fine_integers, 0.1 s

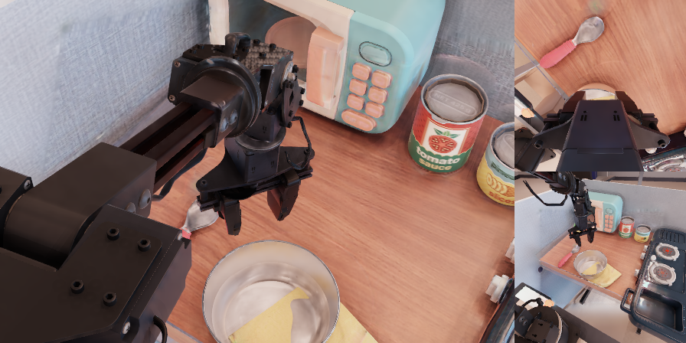R 280 61 98, -8 1 -100, 83 -55 -7, 38. Camera 1 -125 613, 49 32 -81, 55 -84 0
28003,6086,9754,-27255,-14728,1012,3774

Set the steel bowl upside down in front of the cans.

28703,4178,9358,-25011,-17794,1321,3640
